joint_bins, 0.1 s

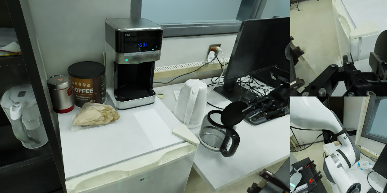R joints -22 18 -30 -137 56 99 28, 356 -155 254, 31 80 -52, 91 -42 -9, 34. Camera 163 500 657, 66 -53 -54, -59 -80 7

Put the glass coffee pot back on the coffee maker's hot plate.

127 133 130 136 131 126 130 99
